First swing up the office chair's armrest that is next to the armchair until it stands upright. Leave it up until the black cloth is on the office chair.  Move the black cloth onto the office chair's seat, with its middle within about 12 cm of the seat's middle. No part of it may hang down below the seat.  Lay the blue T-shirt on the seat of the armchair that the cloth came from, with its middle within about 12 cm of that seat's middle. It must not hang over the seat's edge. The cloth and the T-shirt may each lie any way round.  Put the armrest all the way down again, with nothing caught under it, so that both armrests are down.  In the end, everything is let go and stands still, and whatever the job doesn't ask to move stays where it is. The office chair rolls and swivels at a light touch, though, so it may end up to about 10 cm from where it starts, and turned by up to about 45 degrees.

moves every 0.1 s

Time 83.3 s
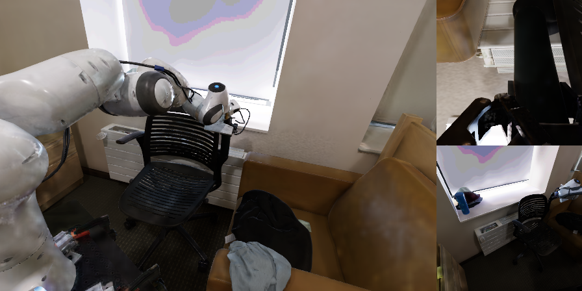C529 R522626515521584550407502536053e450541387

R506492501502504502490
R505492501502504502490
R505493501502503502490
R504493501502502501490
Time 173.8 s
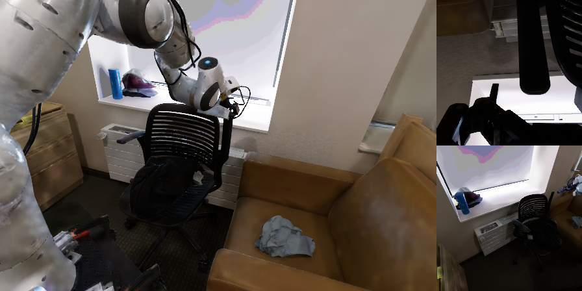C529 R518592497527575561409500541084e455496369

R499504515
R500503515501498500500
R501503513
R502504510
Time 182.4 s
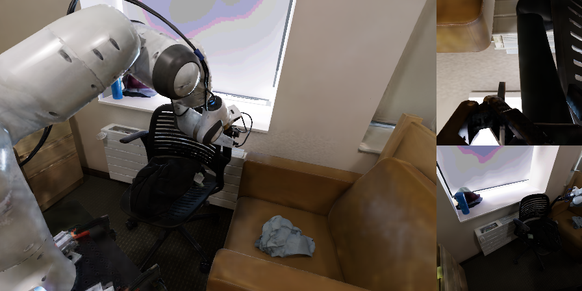C529 R523617494525571566406500535071e467514370

R489451495473500510500
R492451499474501511500
R496455510475501510489
R500459520476501510489
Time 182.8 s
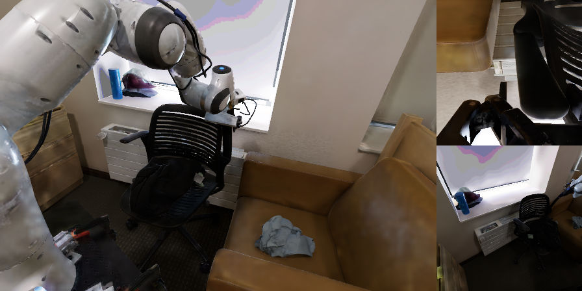C529 R521608492515590542406500534064e460505372

R504478528481502508460
R510496534485502506464
R507521527489501504460
R508537520493501502460
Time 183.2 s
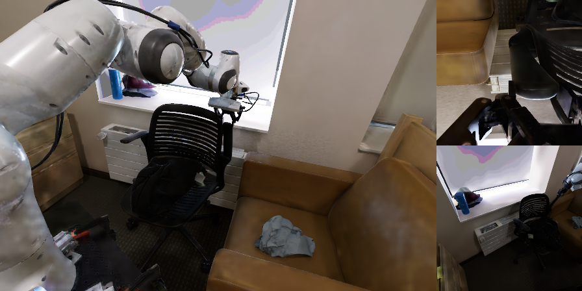C529 R521604496509596526406499534051e458514377

R502546504496502501460
R495556486497502501460
R500500500500500500490
R500500500
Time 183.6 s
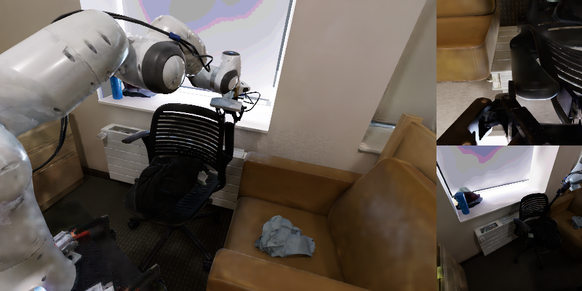C529 R523605498510596527406500534052e459519379

R500497504
R500497504
R498499496
R496501488499501501490
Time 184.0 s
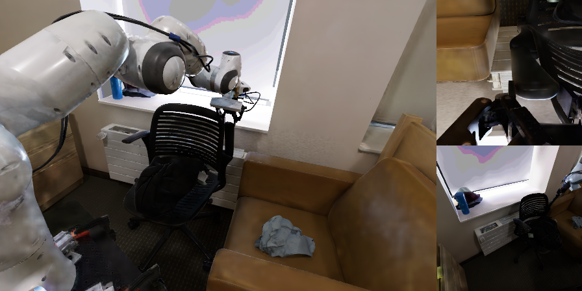C529 R523605498509596527406500534051e459519378

R493505478498502501490
R491509469496503502490
R488513461495503502490
R486516456493503503490
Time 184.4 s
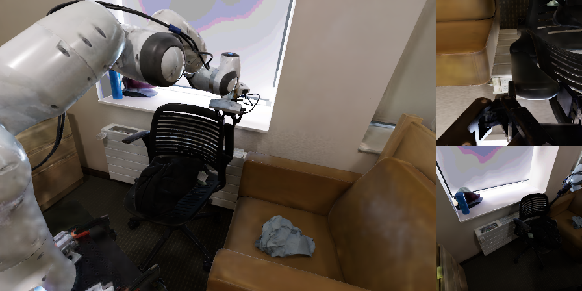C529 R522606494509596526406500535052e459514377

R485518454493503503490
R485519455493503502490
R488514464495503502490
R489512468496503501490
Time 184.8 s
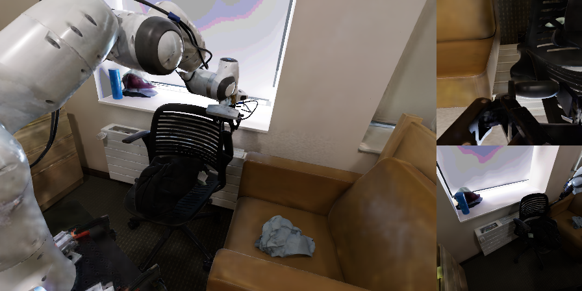C529 R519612485507598521407499536052e458508375

R490509472498502501490
R490507475
R491504479
R492501482
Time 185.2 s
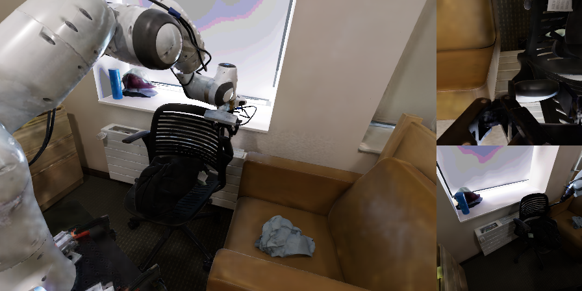C529 R518616481507598520407499537052e458506373

R493499484
R493497485
R493497485
R493496485
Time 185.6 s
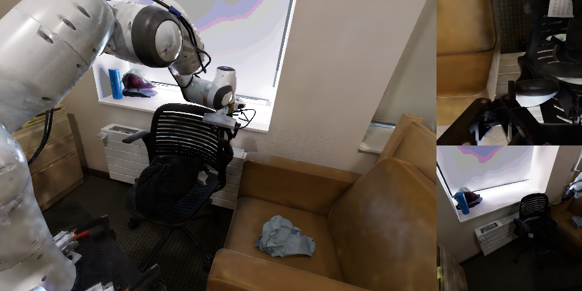C529 R517619478507598520407499537052e458505373

R493495486
R494492488
R494490490
R495488492
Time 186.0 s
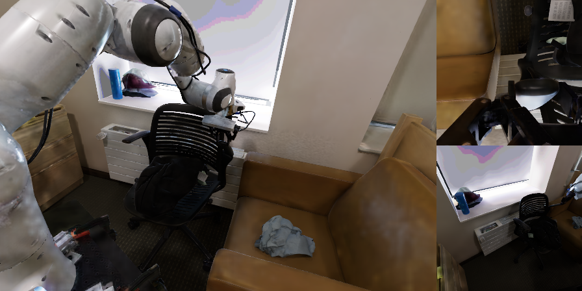C529 R516620477507598520407499537052e458504372

R495487492
R495487492
R495487492
R495487493
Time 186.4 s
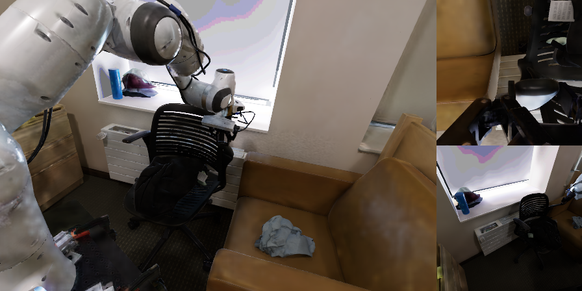C529 R516620476507598519408499538052e458503372

R496487495
R497488498
R497488501
R498488503
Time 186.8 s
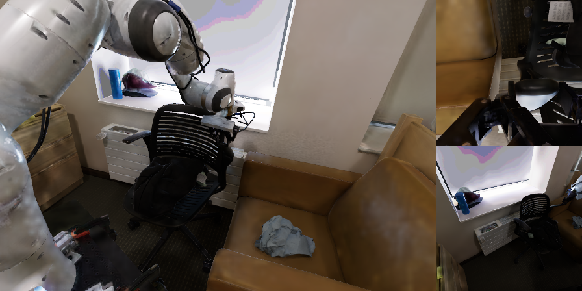C529 R516620474507598519408499539052e458502371

R498489505
R498490505
R498493504
R497496503
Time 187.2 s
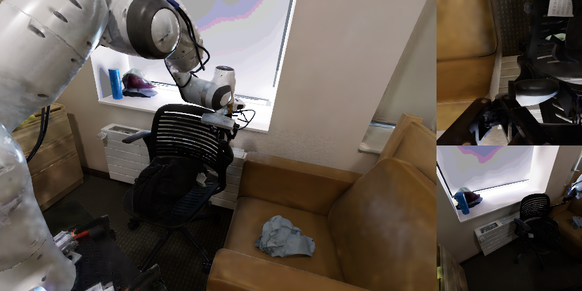C529 R516618474508598519408499539052e457501371

R497498502
R497499502
R497500502
R497500502
R497501501
R497501501
R498501502
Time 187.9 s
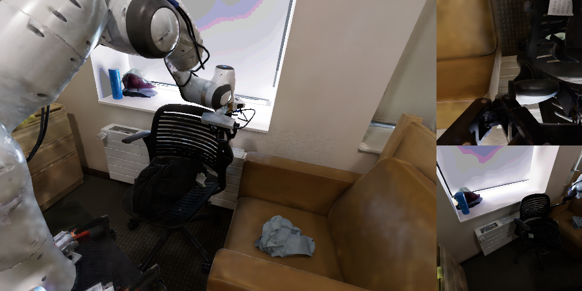C529 R516617474507598519408499538052e457500371

R498501502
R499501502
R499502502
R500502502
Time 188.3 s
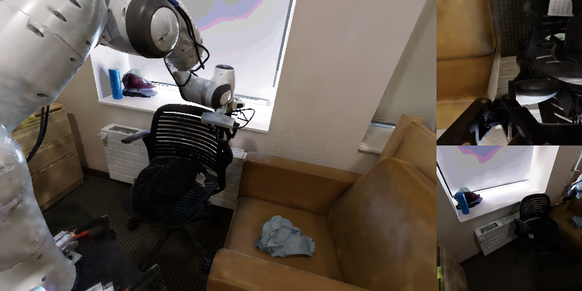C529 R515617474507598519407499538052e457500371

R500502502
R501502502
R501502502
R498510496502501499490
R496519489503500498490
R493531482507500497490
R490543474510500496490
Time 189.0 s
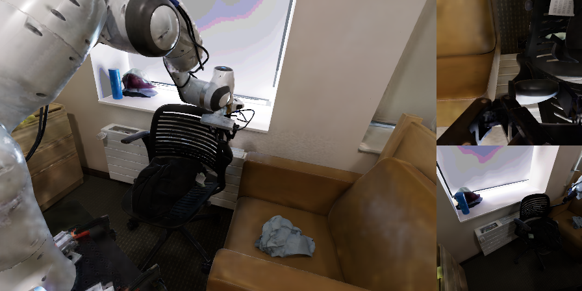C529 R515617474508597521407500537052e457500370

R491541476508500497490
R490547473508501497490
R489551473509501497490
R491544477508502498490
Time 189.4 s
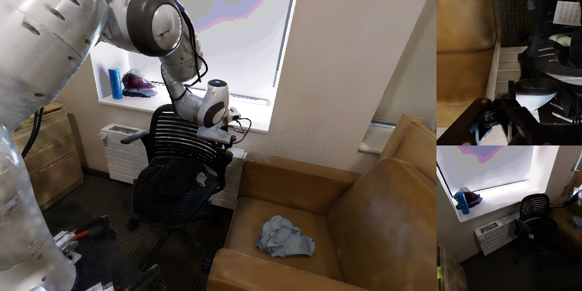C529 R513627469512594531406501534052e459499368

R491550477509502498490
R491554478509501498490
R492548481508502498490
R493550483507501498490
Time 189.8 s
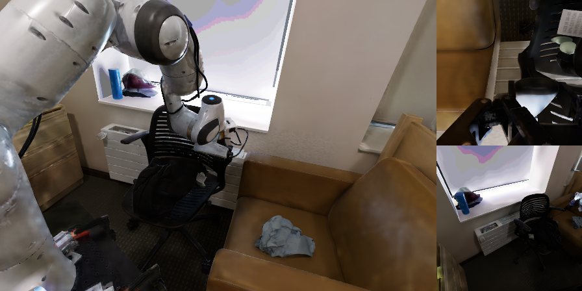C529 R512635465515591539406501534052e463502368

R494548486507501499490
R495545488507501499490
R495543490506502499490
R495540491505502499490
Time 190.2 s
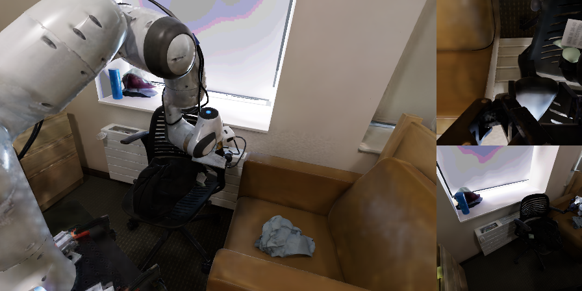C529 R512642463516589543406501533051e466507368

R495537492504502500490
R496533493504502500490
R496531493503502501490
R496531494503502501490
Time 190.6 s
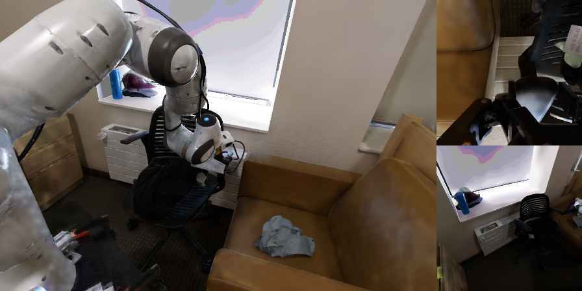C529 R511646463517587546405501533051e468511369

R496531494503503501490
R496531494503503500490
R496529494503503501490
R496526495502503501490
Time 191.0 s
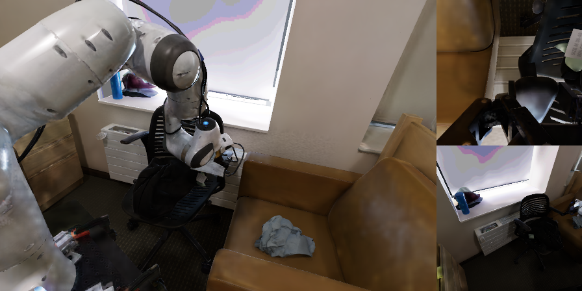C529 R511649462517587547405501533051e469513369

R497524495502503501490
R497522495502503501490
R497521495502503501490
R497521495502503501490
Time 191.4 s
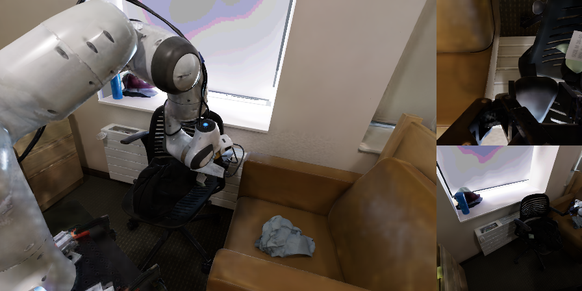C529 R511650462517586547405501533051e469514369

R497519495502503501490
R497515496501503502490
R497510496
R497509495499502503490
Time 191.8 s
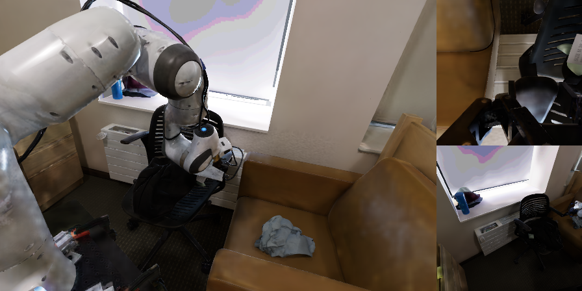C529 R511652462518585549406501533051e470517369

R497509495499502503490
R497509495499502502490
R497509495499502502490
R497509495499502502490
R497509495499502502490
R497509495499502502490
R497509495499502502490
R497509495499502502490
R498506498499502502524
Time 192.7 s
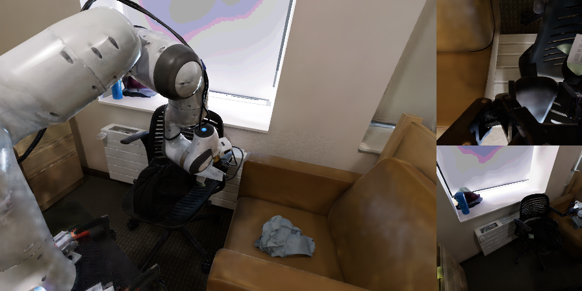C529 R511652462518585549406501533051e470517369

R499502500498502502524
R499499502498502502524
R503494504499503502517
R507490504499503501509
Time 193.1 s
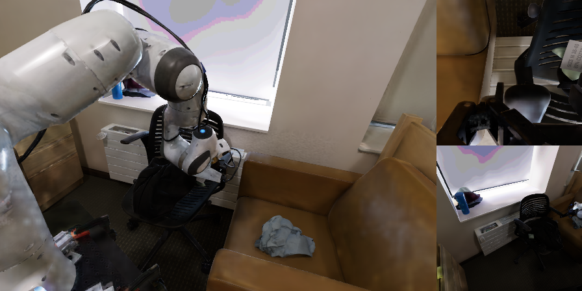C529 R509654463517585549405500532075e470518370

R510488503499503501500
R508479495499503501500
R505469489499503501500
R502452479498503501500
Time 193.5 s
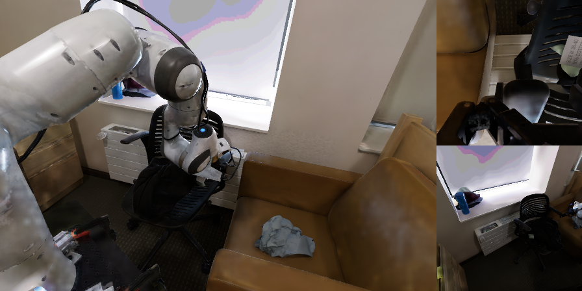C529 R509653463517585550405500532075e470516369

R499436470497503501500
R496420463494503502500
R496433466494503502500
R494429463491502503500
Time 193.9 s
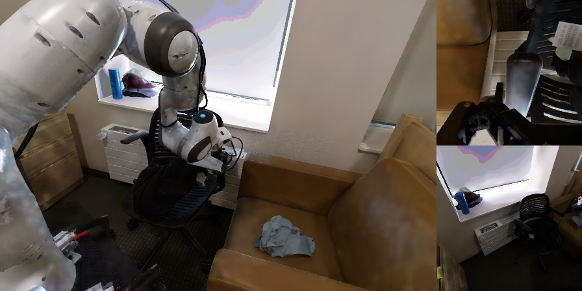C529 R508639460517586549405500532075e468505365

R493425461489502504508
R493418460488503505508
R496433465491503504509
R495432464491504503500
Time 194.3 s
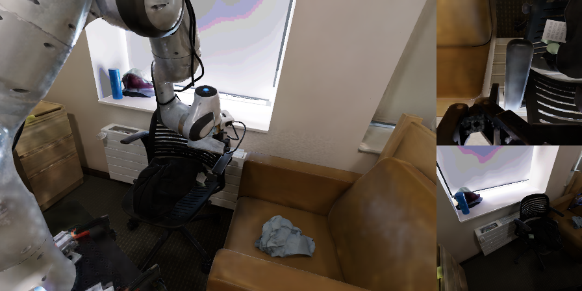C529 R506620455513590542405500530085e461487356

R493434462490504503500
R493438464490504503500
R494439467491504503500
R495454472494505503500
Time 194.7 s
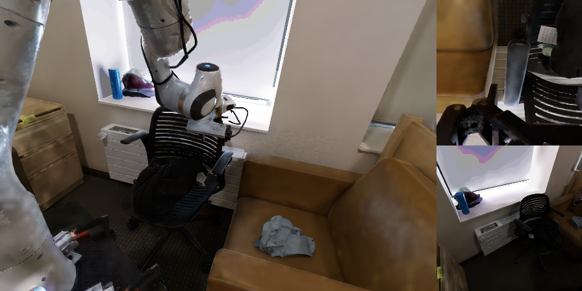C529 R505606450511593535404501529087e454478348

R496470477496505502500
R497482481498505502500
R498489484498505502500
R499490486499505502500
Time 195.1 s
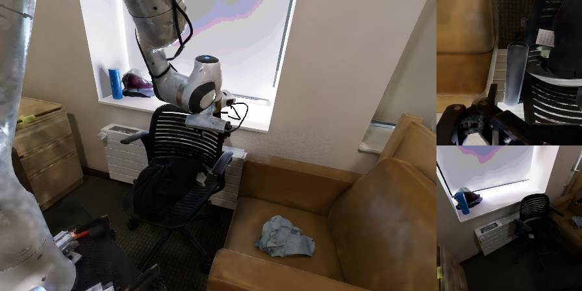C529 R504603447511594533404501529087e451474346

R500488487499505502500
R501488488499504501500
R500489491499503501500
R499492495
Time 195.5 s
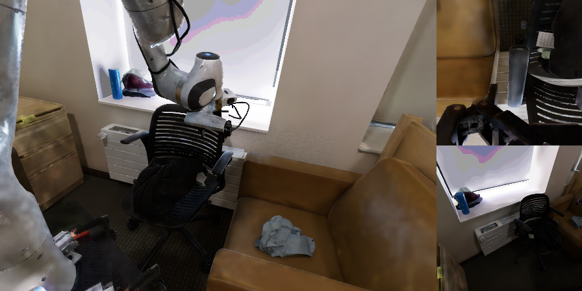C529 R504600445511594532405500533087e449473344

R499497498
hold
R500503501
R501503502
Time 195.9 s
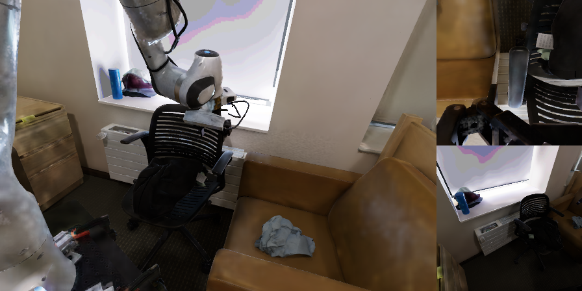C529 R504599444511594531406500533087e448472343

R501503503
R502502503
R502502503
R502502503
R502502503
R502502503
R502501504
R502500504
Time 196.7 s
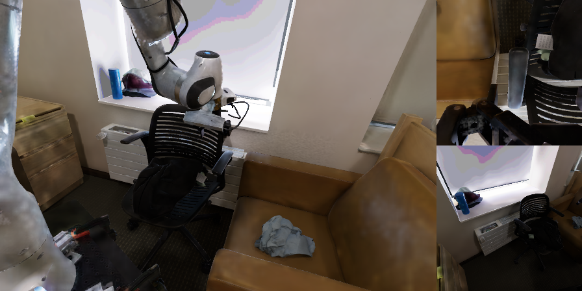C529 R504600444510594531406499533087e449472344

R502500503
R501500502
hold
hold
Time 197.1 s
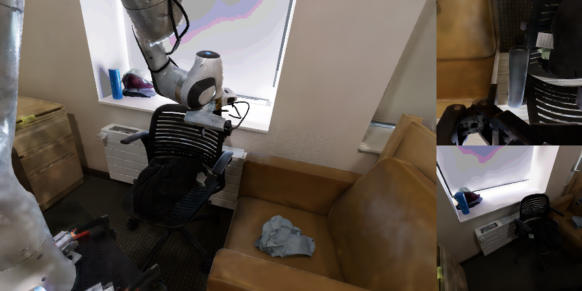C529 R504600444510594531406499533087e449472344

hold
hold
hold
hold
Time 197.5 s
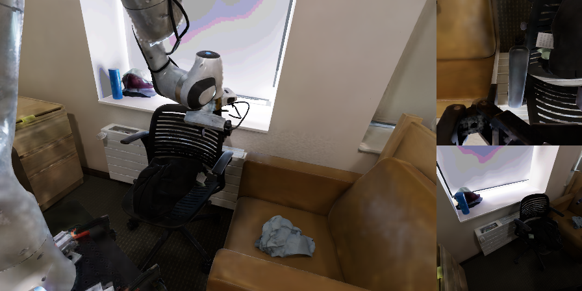C529 R504600444510594531406499533087e449472344

hold
hold
hold
hold
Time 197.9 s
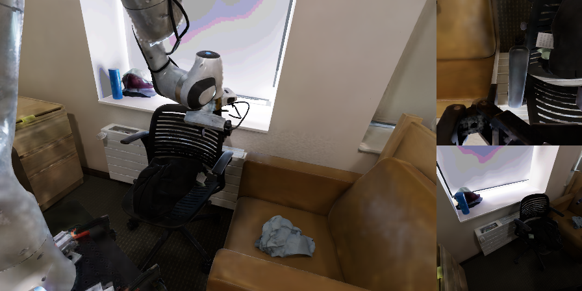C529 R504600444510594531406499533087e449472344

hold
hold
hold
hold
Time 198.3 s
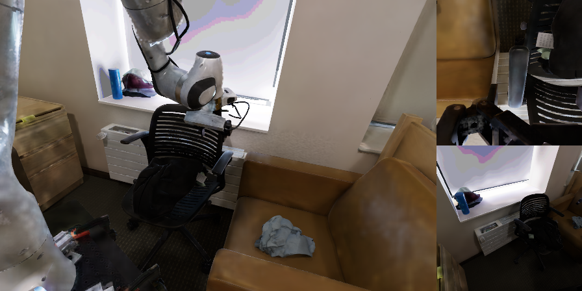C529 R504600444510594531406499533087e449472344

done
